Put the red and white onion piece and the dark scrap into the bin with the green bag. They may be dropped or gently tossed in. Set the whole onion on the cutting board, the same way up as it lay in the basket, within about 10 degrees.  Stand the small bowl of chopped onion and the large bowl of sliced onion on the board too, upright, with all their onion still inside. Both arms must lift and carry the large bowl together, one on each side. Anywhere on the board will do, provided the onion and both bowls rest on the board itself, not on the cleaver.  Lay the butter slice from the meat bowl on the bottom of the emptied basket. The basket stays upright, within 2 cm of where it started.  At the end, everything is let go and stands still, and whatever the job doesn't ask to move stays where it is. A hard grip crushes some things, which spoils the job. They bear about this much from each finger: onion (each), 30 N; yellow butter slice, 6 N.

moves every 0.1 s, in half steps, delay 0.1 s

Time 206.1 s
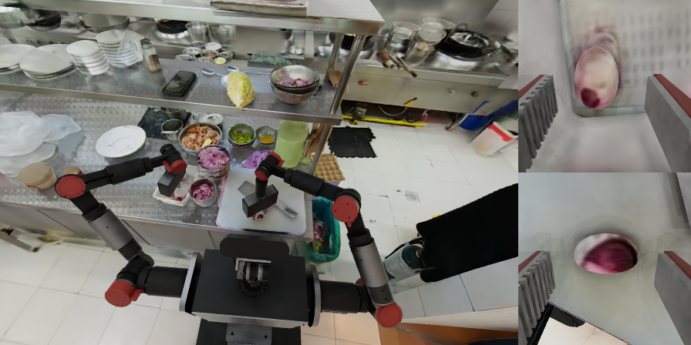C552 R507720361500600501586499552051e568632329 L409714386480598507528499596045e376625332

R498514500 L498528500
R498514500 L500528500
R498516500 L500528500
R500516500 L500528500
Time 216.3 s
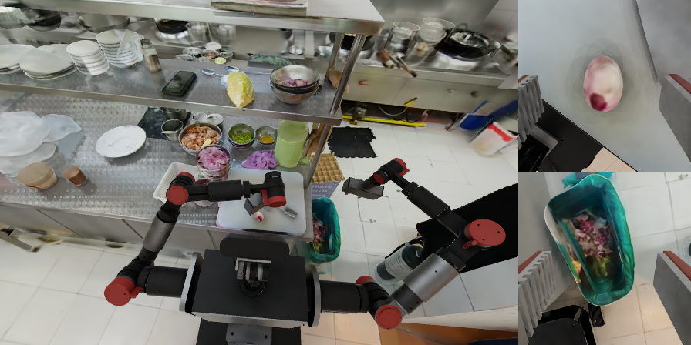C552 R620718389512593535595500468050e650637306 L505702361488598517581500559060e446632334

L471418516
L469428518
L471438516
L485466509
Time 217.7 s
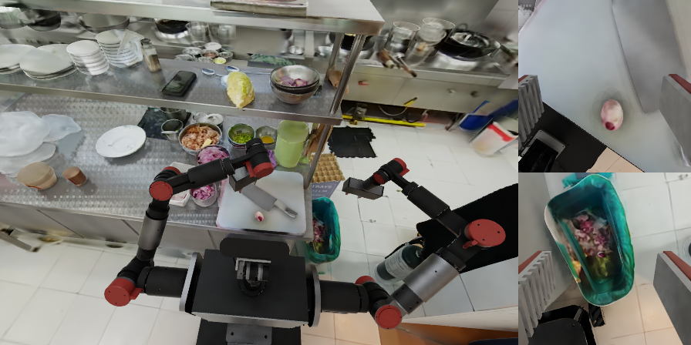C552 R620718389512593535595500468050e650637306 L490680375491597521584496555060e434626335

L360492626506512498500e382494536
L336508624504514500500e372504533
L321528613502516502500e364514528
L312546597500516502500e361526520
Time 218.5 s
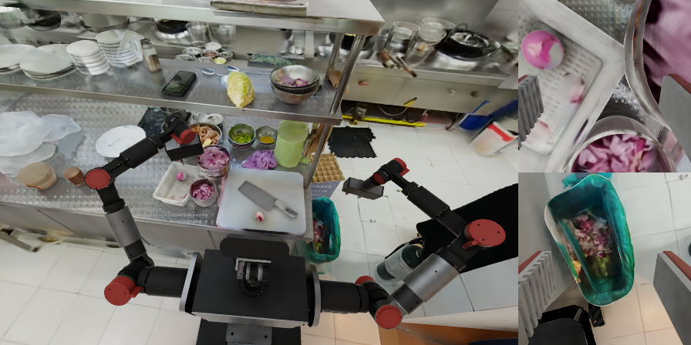C552 R620718389512593535595500468050e650637306 L418696416494597523595499530060e382633344

L410560502494510500500e433532491
L448538500496506500500e461520493
L482514499e486508497
hold
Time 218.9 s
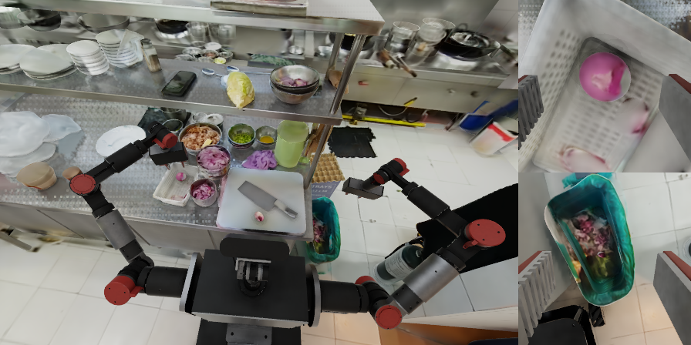C552 R620718389512593535595500468050e650637306 L405705416494598520597500526060e372638343

hold
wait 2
R490494505500498500500e496498504
R461482513500492500500e481488515
R419470520500482498500e458476531
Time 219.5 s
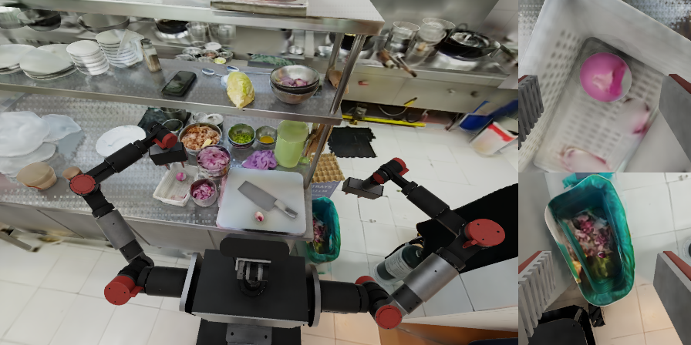C552 R619717390512593535595500469050e648636307 L405705416494598520597500526060e372638343

R377460525502472496500e437468545
R341456519500464496500e415464552
R310460505498458496500e398464555
R286468485496454496500e382468554
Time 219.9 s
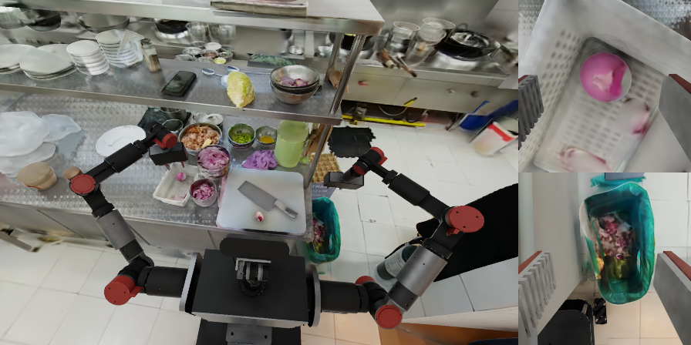C552 R591708394506592538600498490050e634630316 L405705416494598520597500526060e372638343

R273480460492450497500e371474549
R271494436488450499500e365482542
R281508413486450499500e366492531
R304518395486454497500e373500521
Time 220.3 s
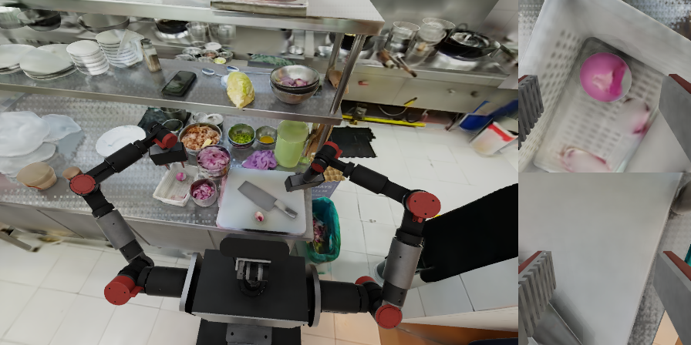C552 R538705382493595530595497531050e605625326 L405705416494598520597500526060e372638343

R332524389486458497500e385506512
R366524397486464497500e404508505
R404520419490474499500e428510501
R446514450494486498500e458506501
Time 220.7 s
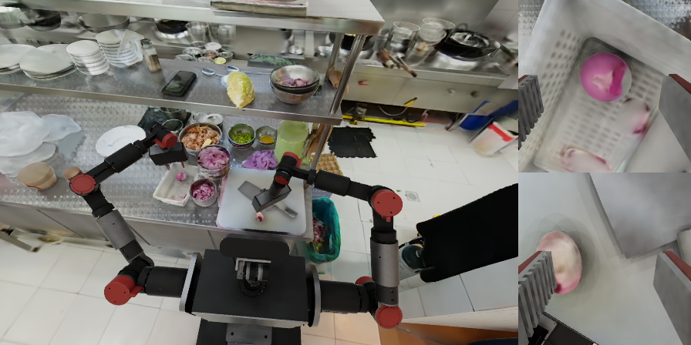C552 R511709363489597519585499553050e587625328 L405705416494598520597500526060e372638343

R481506481e484504499
R496502496
hold
hold
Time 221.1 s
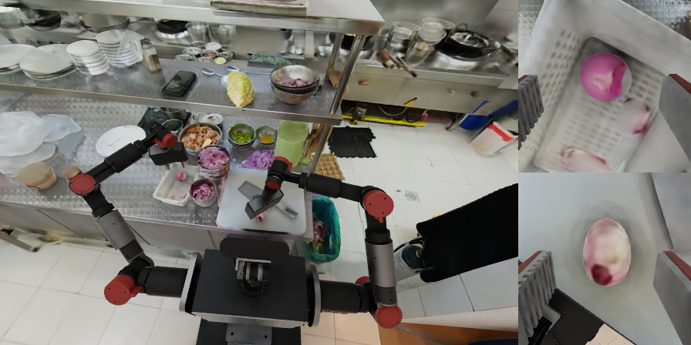C552 R507710359488598517583500556050e582626328 L405705416494598520597500526060e371638343

hold
R500506502500498500495 L500512500
R500514502500498500495 L502524500
R500516504500498500500 L502528500
R500516504 L502528500
R500516502500496500500 L502528500500502498500
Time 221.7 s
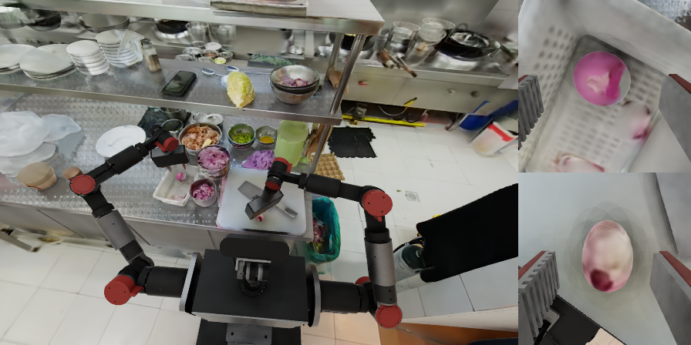C552 R506713360488598517582500557047e582627329 L406709416495598521597500525060e371640343

R500516502 L502526500
R500516502 L500526500
R500518502 L500528500
R500518502 L500528500
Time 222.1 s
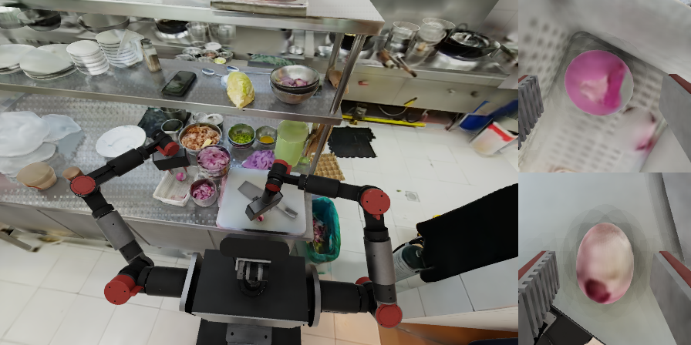C552 R506717360488598517581500559046e582629331 L406716416496598521597499524060e369642344

R500516500 L502528500
R500516500 L500528500
R500516500 L500528500
R500516500 L500524500
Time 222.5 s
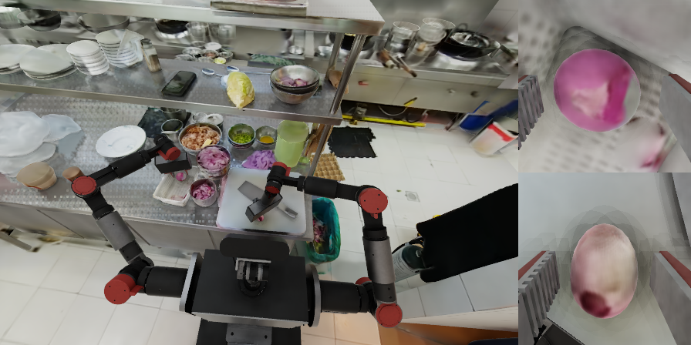C552 R506720360488598517581500559046e582630332 L406722416496598521597499524060e368644345

R500514500 L500522500
R500510500 L500516500
R500506500 L500510500
R500502500500498500495 L500506500500500500495
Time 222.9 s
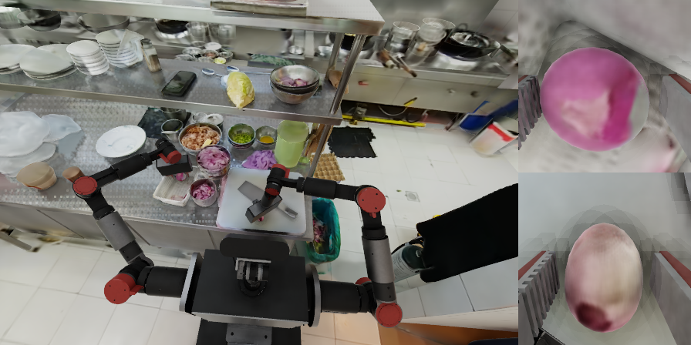C552 R506722360488598516581500559046e581630332 L406725416496598521597499524060e367646345

R500502500500498500495 L500502500500500500495
R500500500500500500492 L500500500500500500492
R500500500500500500492 L500500502500500500492
R500500500500500500492 L500500500500500500492
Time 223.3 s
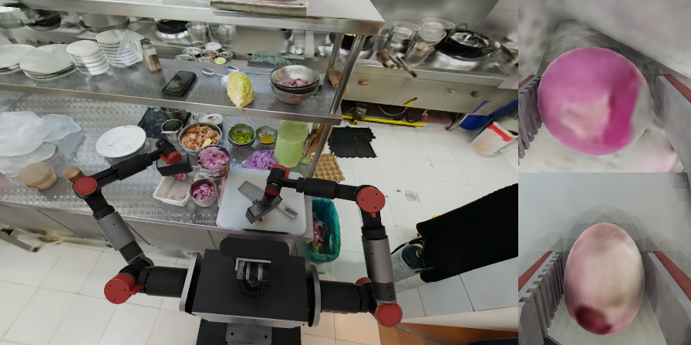C552 R506722360488598516580500559039e581631333 L406725416495598521597499524052e367646346

R500500500500500500492 L500500500500500500492
R500500500500500500492 L500500500500500500492
R500500500500500500492 L500500500500500500495
R500500500500500500495 L500500500500500500495
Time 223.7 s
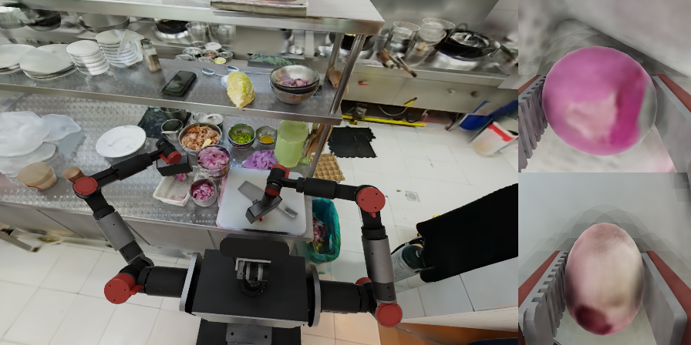C552 R506722360488598516580500559034e581631333 L406726416495598520597500524048e367646346

R500500500500500500495 L500500500500500500506
R500484500500500500506 L500476500
R500466500 L500454500
R502446500 L498428500
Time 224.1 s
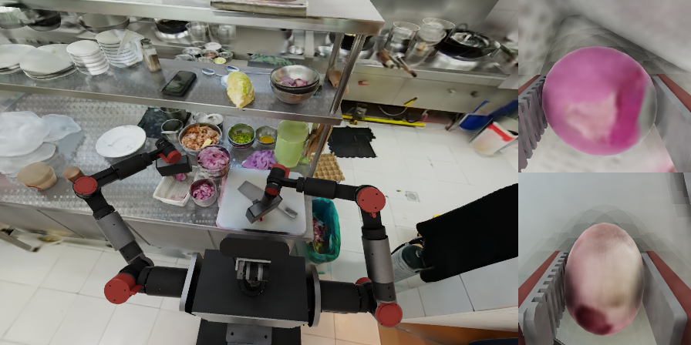C552 R507721360488598516580500559034e582630332 L406724416495598519597500524048e368645345

R504432500 L500408500
R516426501 L507402487504500500500
R528426500 L514402473506500500500
R540434499 L517412459
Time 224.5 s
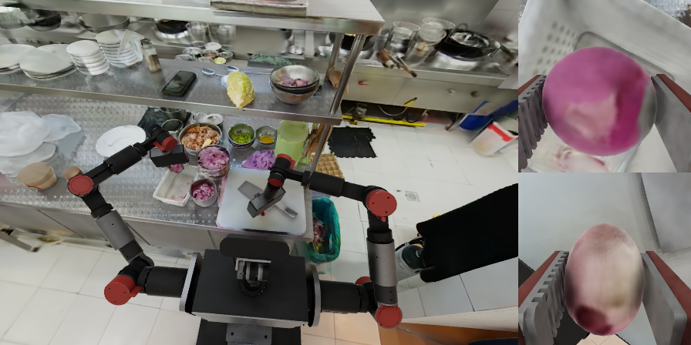C552 R509707360488598516580500560034e585626328 L407705414495598521597499524048e370638342

R546444499 L523424450504500500500
R526470502 L514458469
R506492502 L503488492
hold
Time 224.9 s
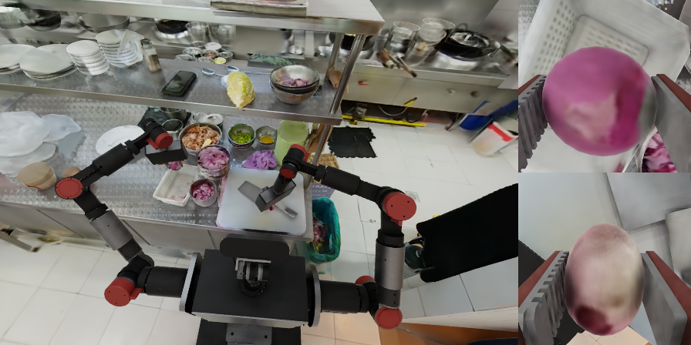C552 R516697361488598517581500559034e592623325 L410692407496597524597498524048e370632336

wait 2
R509498507500502500500e508502501
R532496528502510502500e531506508
R562494554504518506500e559512512
R596496578507528508500e585520516
R627502591508536505500e603530515
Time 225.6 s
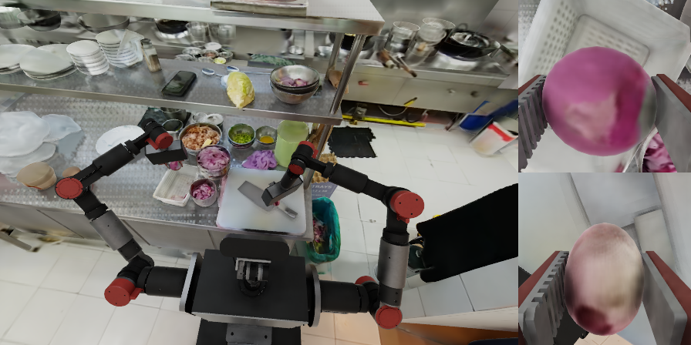C552 R525697368487597520586501551034e600625327 L410692407496597524597498524048e370632336

R653512598508542505500e617542510
R677524594508548505500e626552501
R694536585508552505500e630560489
R703546568508552503500e625564477
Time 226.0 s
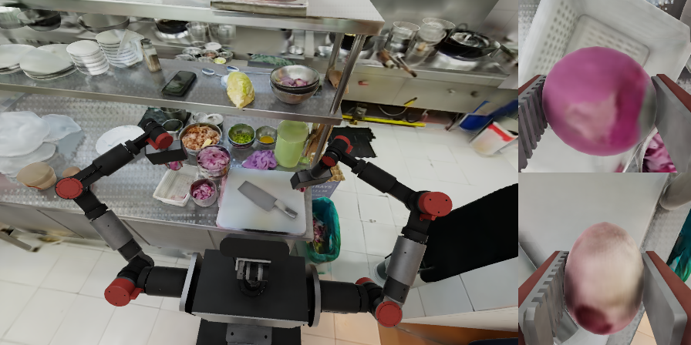C552 R564701390493595531599502516034e626635327 L410692407496597524597498524048e370632336

R706554548506552500500e616566468
R696558526504550498500e602566461
R675558510504544498500e587560456
R646550498504536498500e569550455
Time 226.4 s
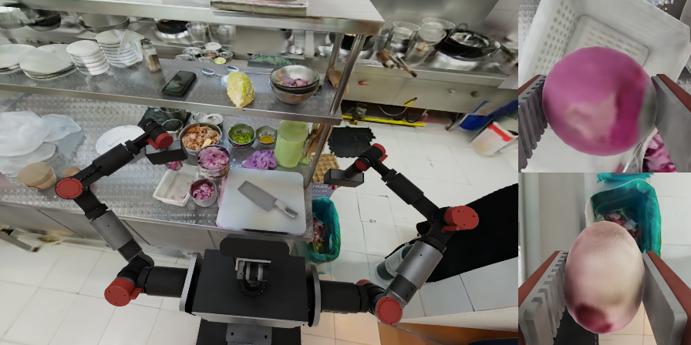C552 R604713397506593535598501481034e647647321 L410692407496597524597498524048e370632336

R612538492502528498500e549536462
R566524491500516498500e527522478
R524510496500506500500e509508491
R504502500
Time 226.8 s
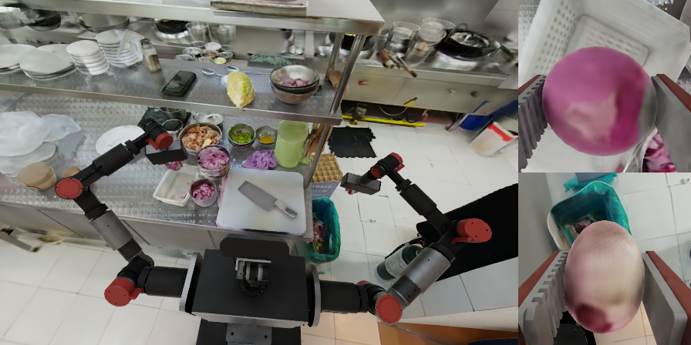C552 R620718396512593535595500468034e655653315 L410692407496597524597498524048e370632336

hold
hold
hold
R500500500500500500514
R500500500500500500512
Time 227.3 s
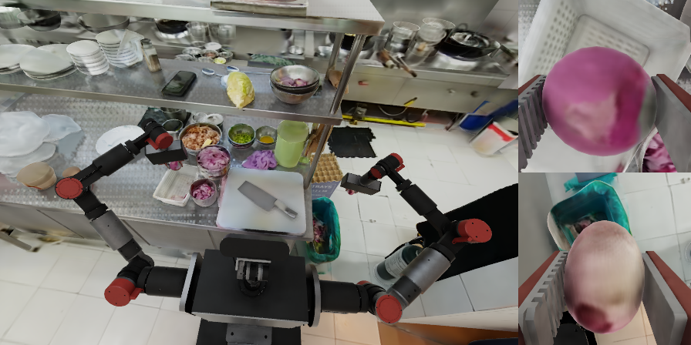C552 R620718396512593535595500468036e655653315 L410692407496597524597498524048e370632336

R500500500500500500506
hold
hold
hold
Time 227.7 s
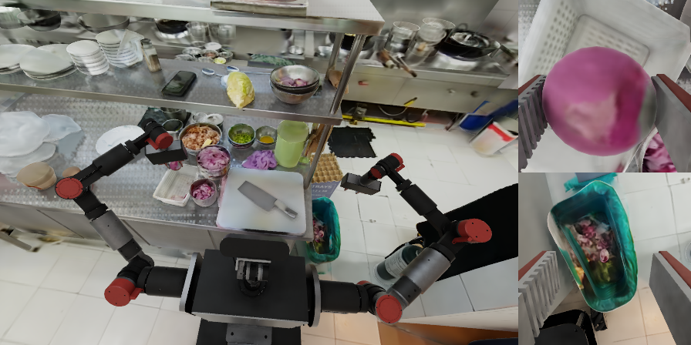C552 R620718396512593535595500468046e655653315 L410692407496597524597498524048e370632336

R483484489500500500495
R469470480500500500495
R448454470500500500492
R435442462500500500492
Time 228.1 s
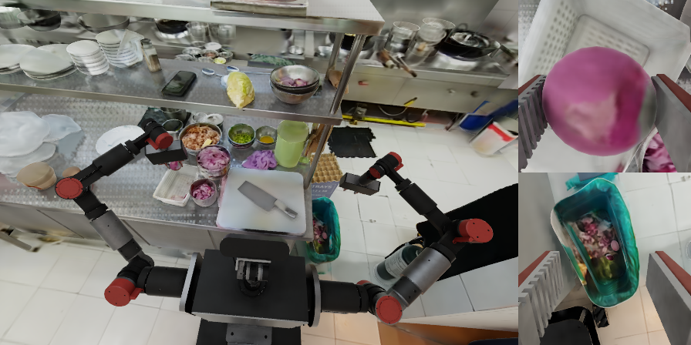C552 R615714393512593535594500467041e653651315 L410692407496597524597498524048e370632336

R431438459502498498492
R431438459502498498492
R431438459500498500492
R431438459500500500492
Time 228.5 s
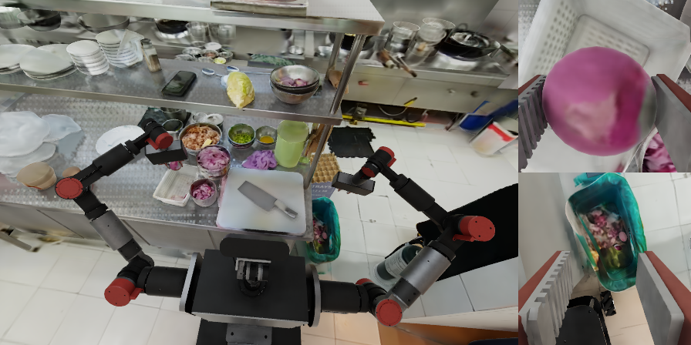C552 R599700383512593535594500467030e646642317 L410692407496597524597498524048e370632336

R431438459500500500493
R429438459500498500495
R431438457
R431436457
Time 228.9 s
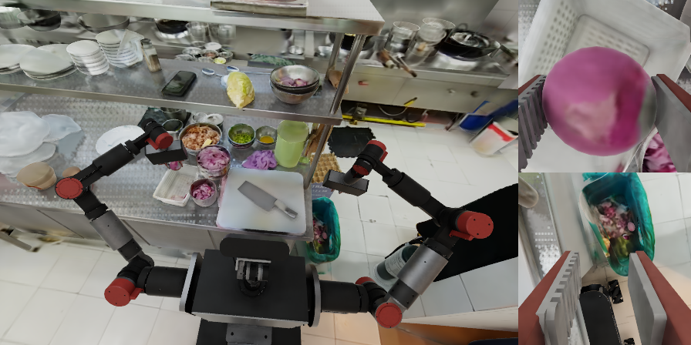C552 R586689375512593535595500467024e638634318 L410692407496597524597498524048e370632336

R439446464
R448454470
R473474482
R492492495
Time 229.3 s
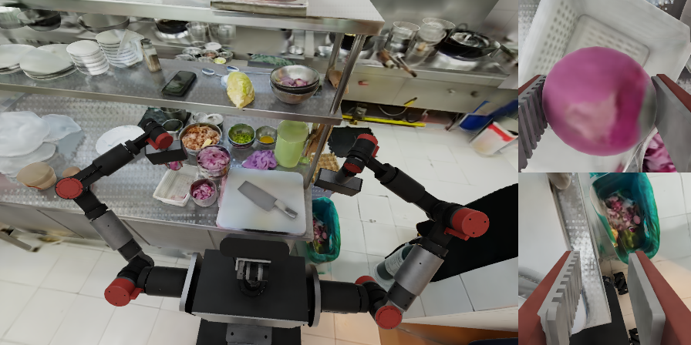C552 R574677368511593536595501468023e629627318 L410692407496597524597498524048e370632336

hold
hold
L514498501502506502500e506496502
L556494502504520502500e529488508
L612490498506536504500e557480514
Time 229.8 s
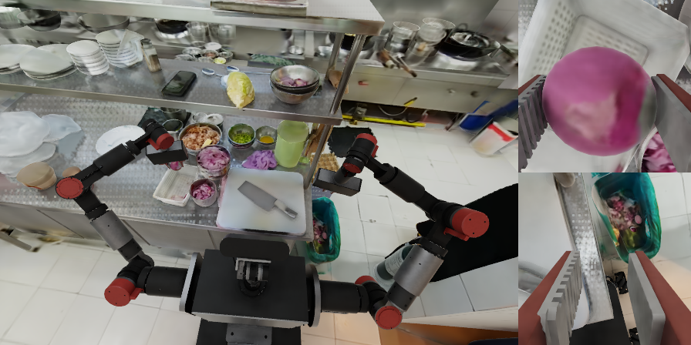C552 R574677368511593536595501468023e628626318 L413692407496597525598499521048e373631337

L665492486506552506500e584474520
L704504468504566506500e606474523
L728522440502576506500e622478520
L736540407500580506500e629486513
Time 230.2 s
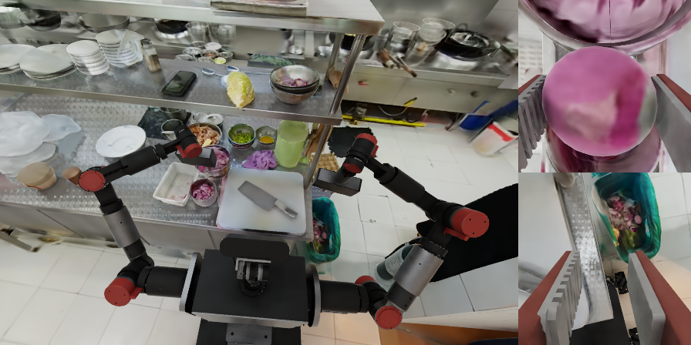C552 R574677368511593536595501468023e628626318 L450692402504596529598502479048e390627340

L728556380496580506500e633496507
L705568359492576505500e628504501
L672572350490568503500e616512496
L634568358490558503500e598516493
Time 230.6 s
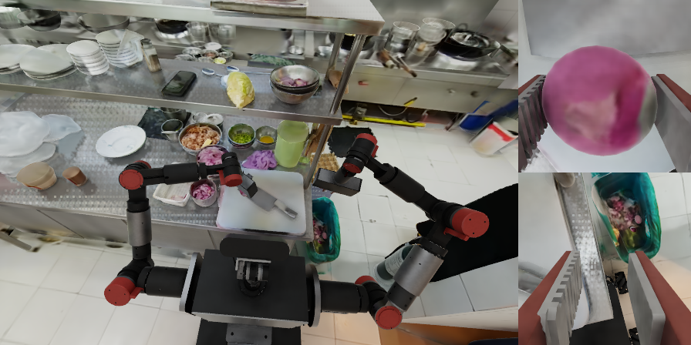C552 R574677368511593536595501468023e628626318 L495703377515597520570504429048e416626341

L594556385492544503500e576516491
L551536428494526502500e544510493
L518514473498510500500e516504497
L504502496
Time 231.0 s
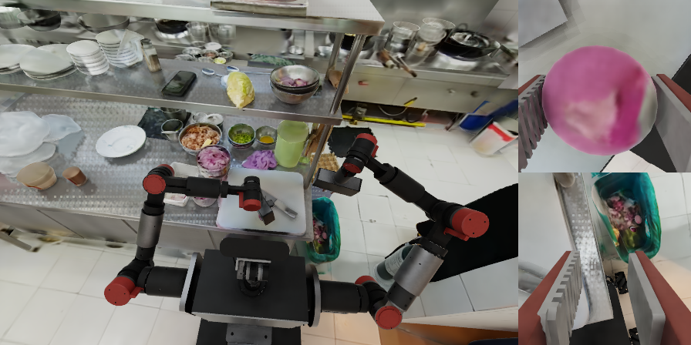C552 R574677368511593536595501468023e628626318 L512713357518598510549500413048e430628340

hold
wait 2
L500510500
L500518500
L500522498
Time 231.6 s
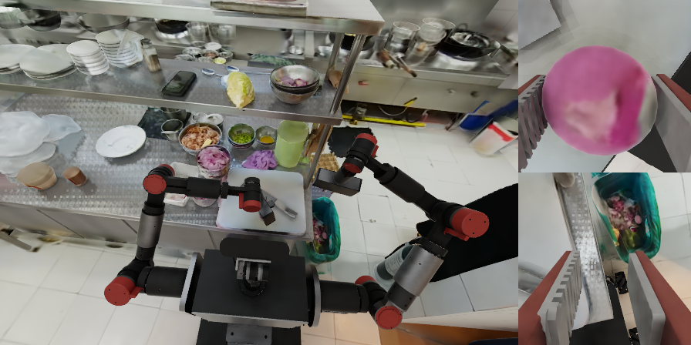C552 R574677368511593536595501468023e628626318 L513714356519598511548500412048e430629340

L500524500
L500522500
L500518500
L500512500
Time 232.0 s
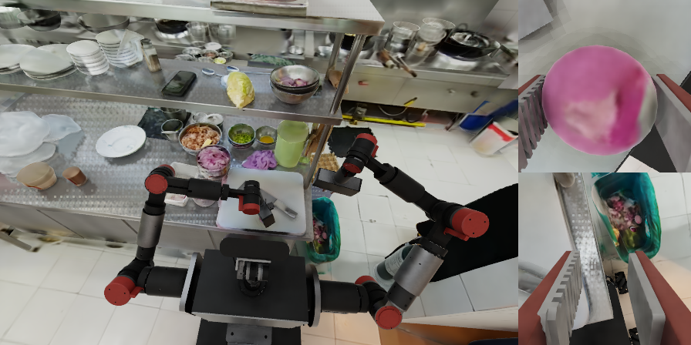C552 R574677368511593536595501468023e628626318 L513718356519598511548500412048e431630341

L500510500
L500506500500500500514
L500502500500500500514
L500500500500500500508
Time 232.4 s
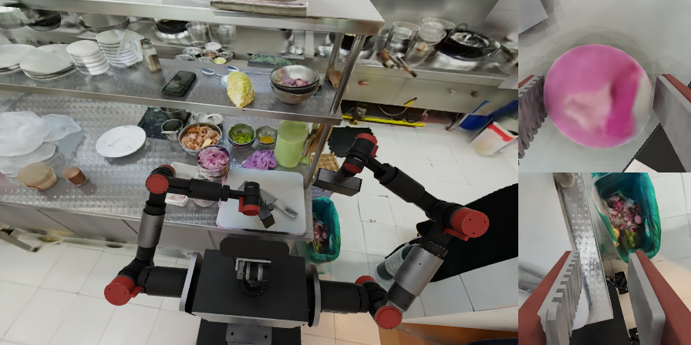C552 R574677368511593536595501468023e628626318 L513720356519598511548500412058e431630341

hold
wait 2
L500482500
L500462500
L498440500500500500495
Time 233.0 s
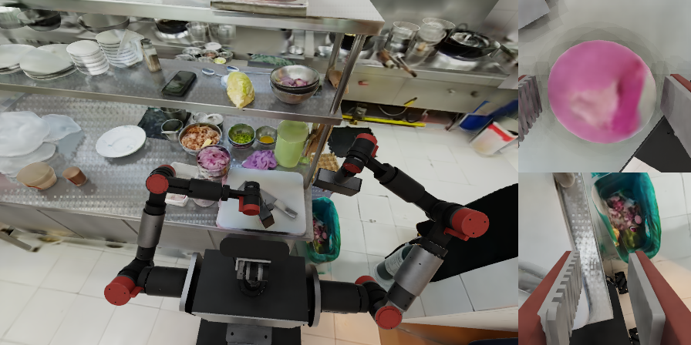C552 R574677368511593536595501468023e628626318 L513719356519598510548500412062e431630341

L496424500500500500495
L482420507500500500492
L469420514500500500492
L459430519500500500492
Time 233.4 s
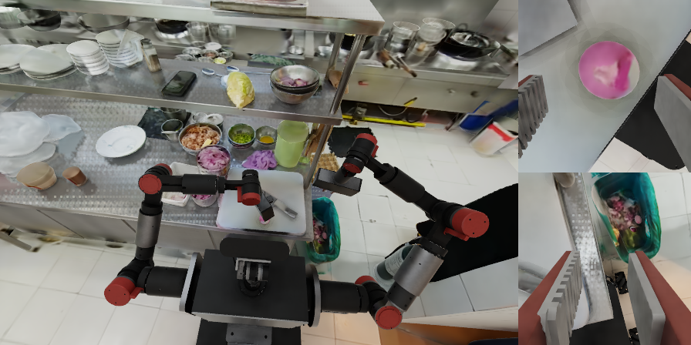C552 R574677368511593536595501468023e628626318 L509701358518598510548500412052e427626339

L455440521500500500492
L475468512500500500492
L494490504500500500492
L500500500500500500492
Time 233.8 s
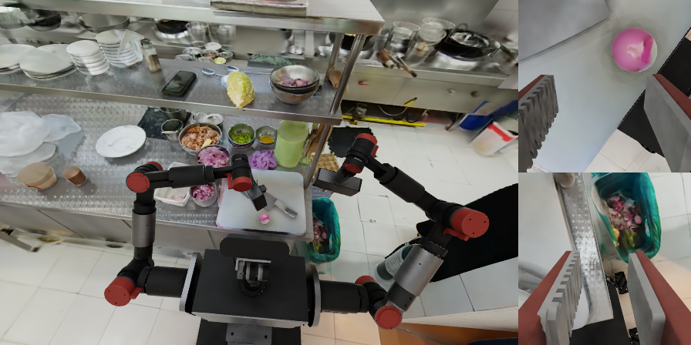C552 R574677368511593536595501468023e628626318 L504693361519598510549500413043e422624339

L500500500500500500492
L500500500500500500492
L500500500500500500492
L500500500500500500495
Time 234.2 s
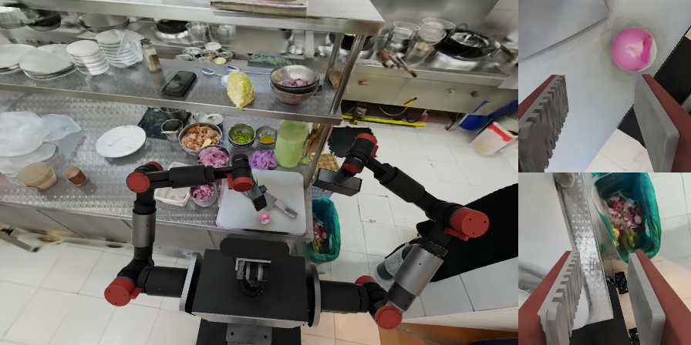C552 R574677368511593536595501468023e628626318 L504693361519598510549500413033e422624339

hold
hold
hold
L489502511502492500500e492496497
L459510541504474502500e475486490
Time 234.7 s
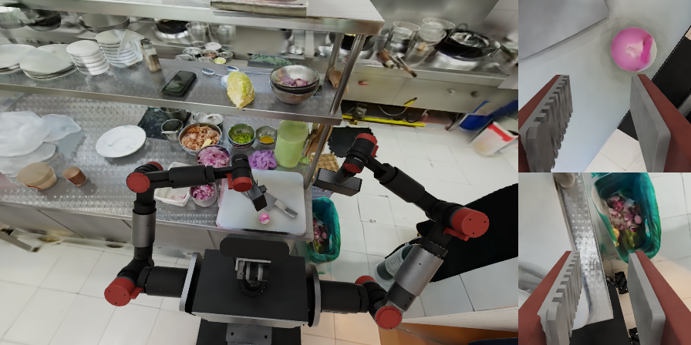C552 R574677368511593536595501468023e628626318 L503693361518598510549500413030e421624338

L419518574508452501500e457476481
L384524594510434501500e438470472
L358526594508424497500e430470467
L349528579506422494500e425472463
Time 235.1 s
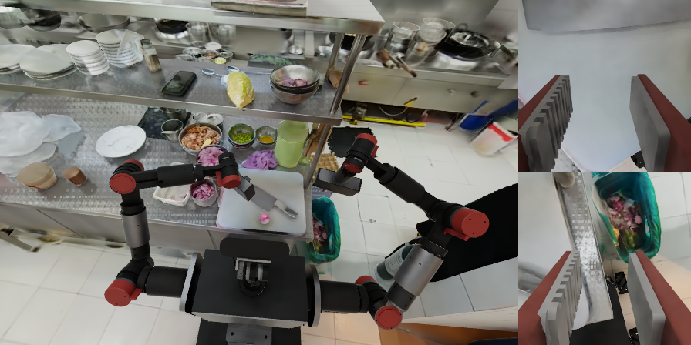C552 R574677368511593536595501468023e628626318 L484698376511597521579504439030e412619334

L358528556501430492500e431478465
L386526532499444492500e446486472
L431516515500466494500e465492482
L474504506500488498500e485498493
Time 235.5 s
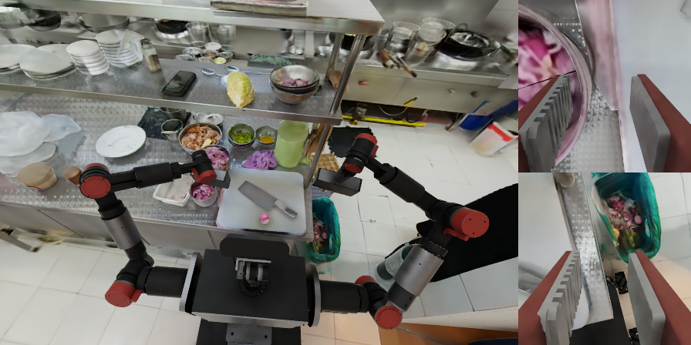C552 R574677368511593536595501468023e628626318 L457704387504597526598501481030e400615328

L494500502
hold
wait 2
L502510500
L502522498
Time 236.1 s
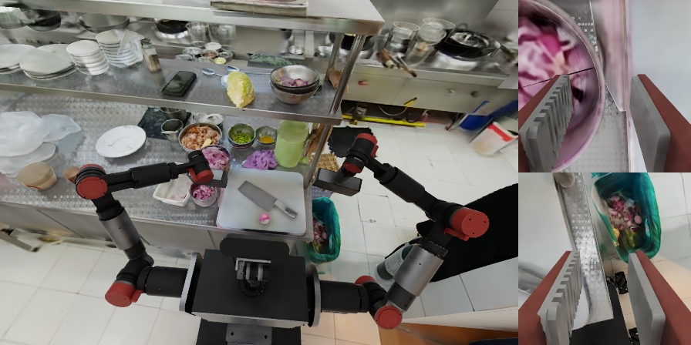C552 R574677368511593536595501468023e628626318 L456705387504596526599500484030e398615327

L500526498
L500526500
L500526500
L500526500
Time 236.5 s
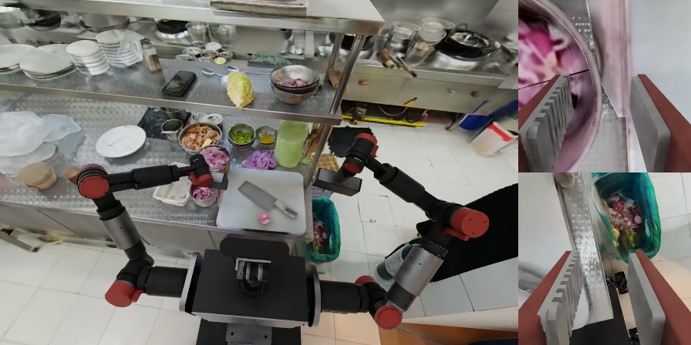C552 R574677368511593536595501468023e628626318 L456709387505596526599500484030e399615328

L500522500
L500520500
L500516500
L500512500
